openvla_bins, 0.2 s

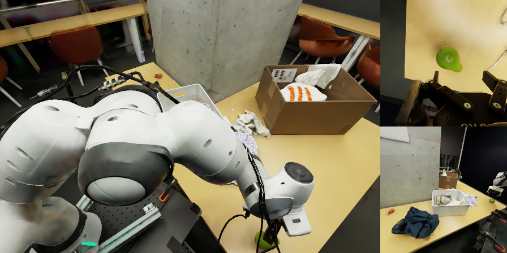R 305 380 669, 9 77 63, 63 -53 56, 88. Camera 866, 0 -66 -75

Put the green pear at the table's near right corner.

128 123 123 128 127 129 254
